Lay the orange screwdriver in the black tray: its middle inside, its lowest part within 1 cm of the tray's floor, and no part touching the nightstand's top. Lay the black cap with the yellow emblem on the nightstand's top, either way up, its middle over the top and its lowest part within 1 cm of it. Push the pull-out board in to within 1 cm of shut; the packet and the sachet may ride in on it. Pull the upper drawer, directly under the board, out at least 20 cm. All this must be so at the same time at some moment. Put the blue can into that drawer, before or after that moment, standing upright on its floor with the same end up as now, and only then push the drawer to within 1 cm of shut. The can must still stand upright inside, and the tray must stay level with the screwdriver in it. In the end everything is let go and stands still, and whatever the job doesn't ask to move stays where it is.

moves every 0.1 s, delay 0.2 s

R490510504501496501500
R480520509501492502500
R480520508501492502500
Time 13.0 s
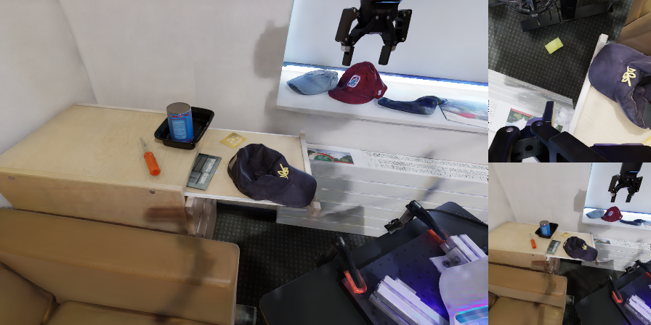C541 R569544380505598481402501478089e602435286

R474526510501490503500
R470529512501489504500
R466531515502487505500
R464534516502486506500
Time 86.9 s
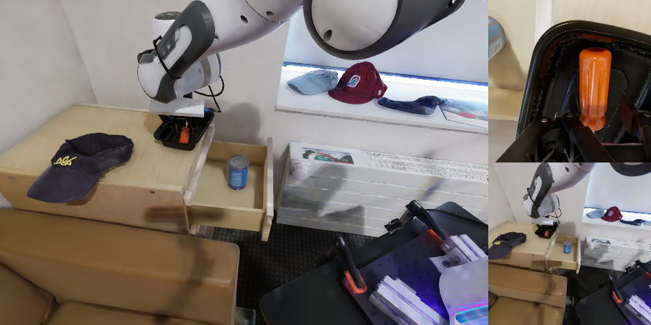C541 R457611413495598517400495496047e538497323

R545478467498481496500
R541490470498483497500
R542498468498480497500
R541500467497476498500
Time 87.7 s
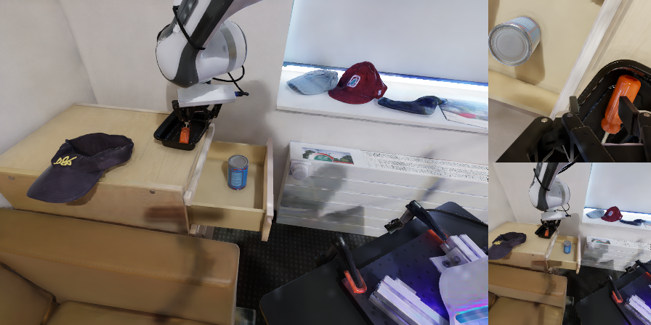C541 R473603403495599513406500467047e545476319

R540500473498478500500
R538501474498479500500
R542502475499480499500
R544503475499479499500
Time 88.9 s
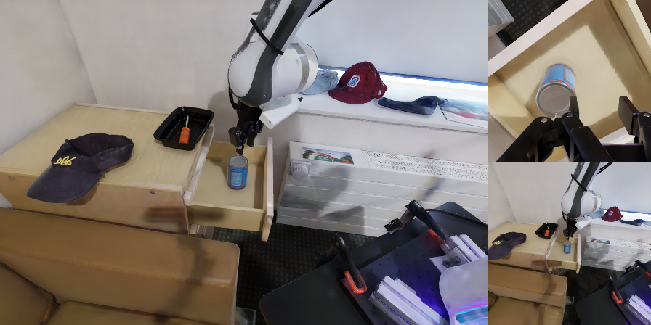C541 R509609388495600506437501422047e563460322

R539502481500477500500
R533502482500480500500
R536503482500479500500
R538504482500478500500
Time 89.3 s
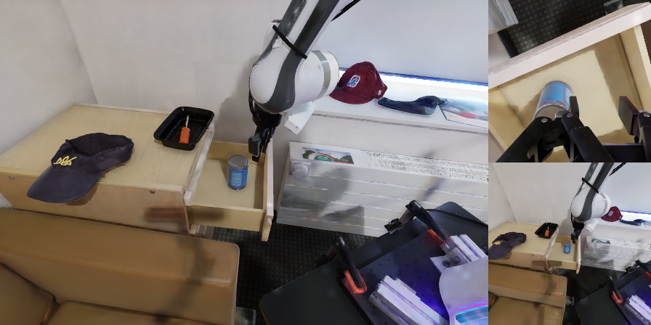C541 R520612383496600504453501412047e568458324

R534503483500480500500
R535508483500478500500
R535513483500475500500
R528524485500479501500
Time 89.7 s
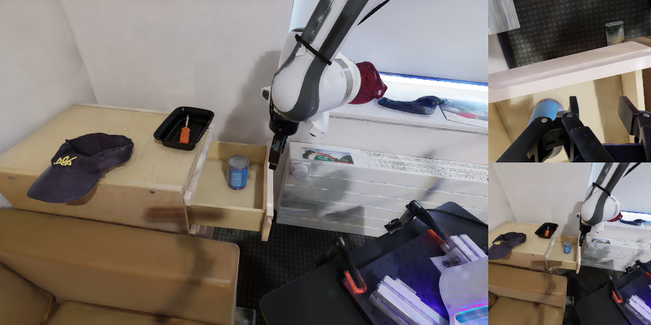C541 R531615379497600502470501405047e573457326

R521534488500485501500
R512534492500490502500
R502540496500493502500
R496540500500495502500
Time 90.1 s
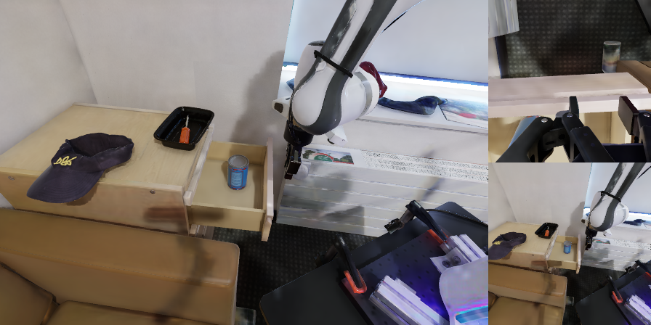C541 R541622374498600500487500401047e575459330

R493539504501496502500
R492536507501497501500
R492528508501497501500
R492524508501497501500
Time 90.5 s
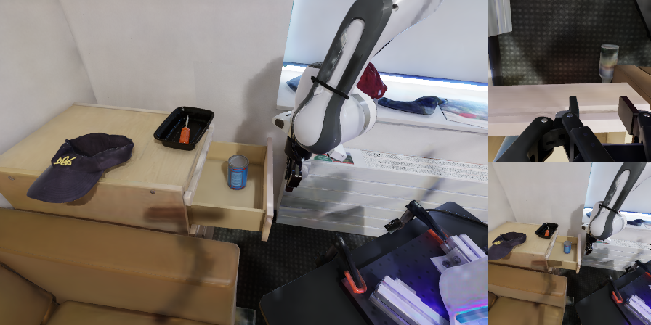C541 R542630372498600500489499401047e573465335

R491520509502497501500
R492518508502497501500
R492517507502497501500
R492516507502497501500
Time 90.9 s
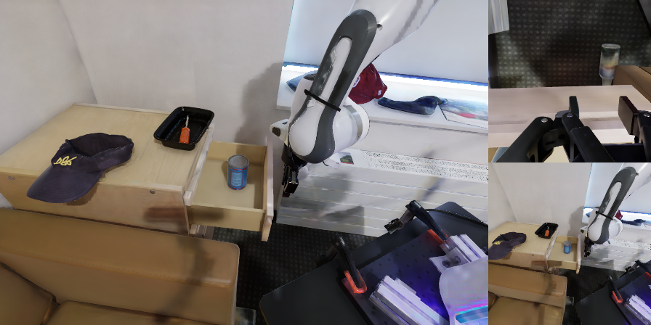C541 R540637373497600499489499401047e571470338

R493515507502497501500
R493515507
R494513507
R495511506
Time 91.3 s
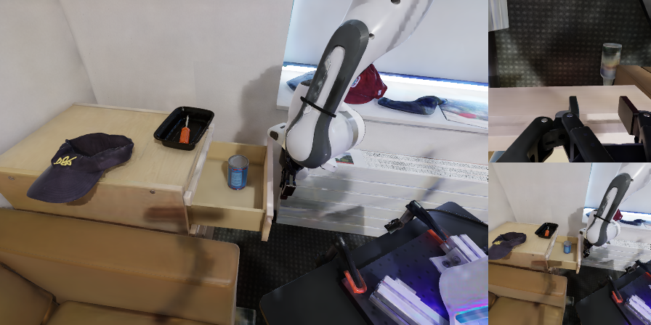C541 R539639373497600500490499401047e569473340

R495508506
R496506506
R496505506
R496505506
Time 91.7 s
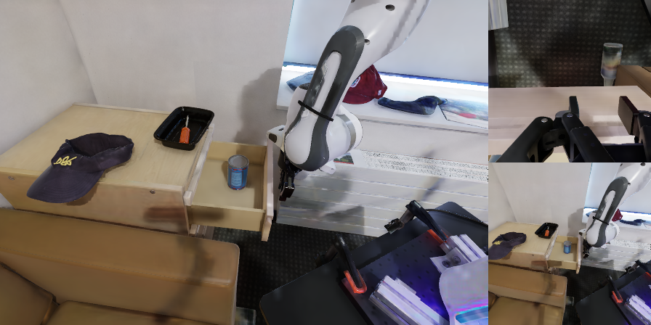C541 R539641373497600500490499401047e569475340

R497505504
R498504503
R499503501
hold
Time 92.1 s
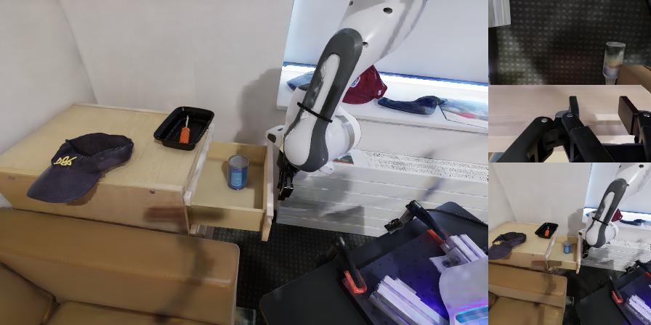C541 R538642374497600501491500400047e568475341

hold
hold
hold
hold
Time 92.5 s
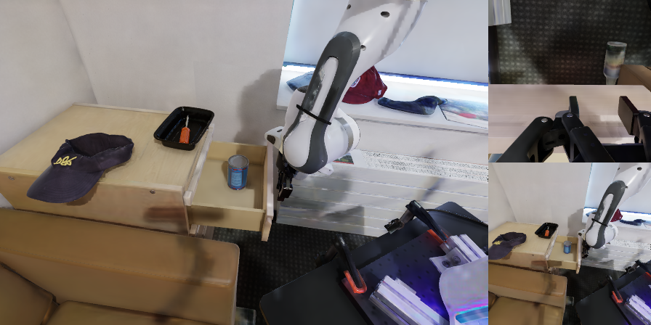C541 R538643375496600501492501400047e568476341

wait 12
R496498500
R492497500499501500500
R488497500
R484497500
R478498500
R473499500498502501500
R463501501498503503500
R451501502498503506500
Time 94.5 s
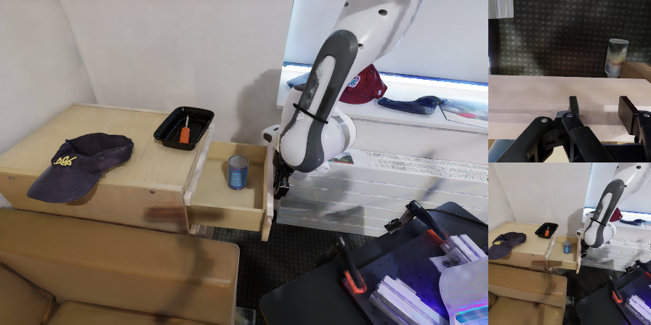C541 R535642375496600502493502400047e567476340

R452502502499503506500
R444503503499503508500
R440505504499503509500
R448506503499503508500
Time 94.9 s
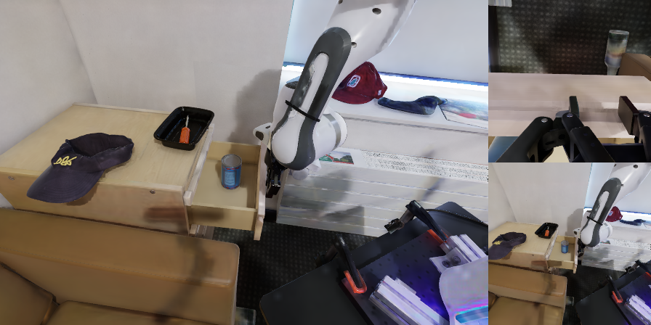C541 R526641376493600502493501400047e566477340

R445507504499503509500
R442507504499503510500
R449507504498503509500
R445507504499503510500
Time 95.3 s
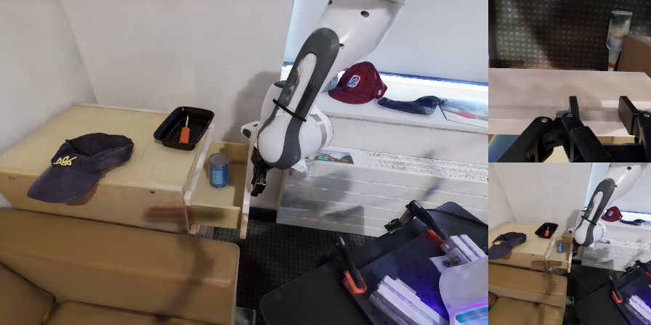C541 R514640377487599502493501400047e564480341

R442507505499503510500
R449507504499504509500
R444508504499504510500
R441508505499504511500
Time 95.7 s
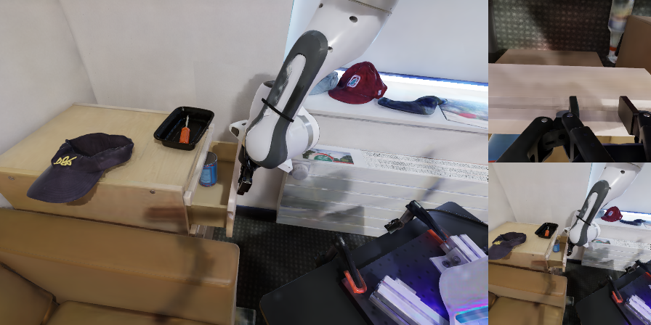C541 R503641378481598502494501400047e563483342

R448508504499503510500
R447508504499503510500
R449508504499504510500
R459508503498504508500
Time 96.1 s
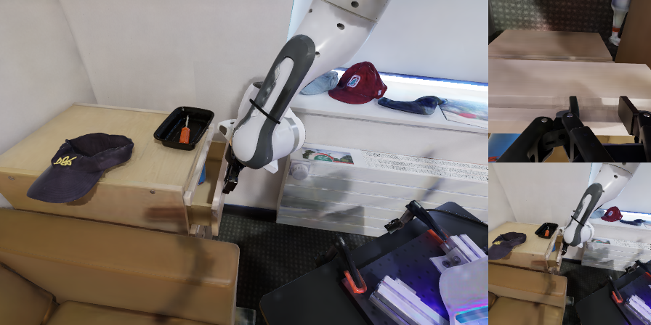C541 R493641379475597503494501400047e562487343

R464508503498504506500
R470507502498504505500
R472507502498504504500
R472506502498504503500
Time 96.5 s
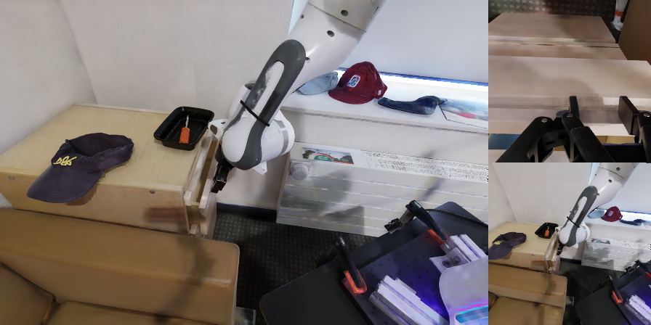C541 R484641379471596503494501400047e560490344

R471506502498503502500
R471506502498503502500
R471506501498503502500
R473506501498503502500
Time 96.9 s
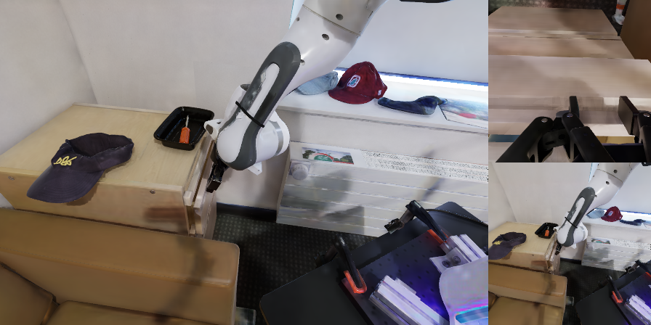C541 R481641380469595503494501400047e559492343

R476506501498503501500
R477506501498503501500
R478506501498503501500
R479506501498503501500
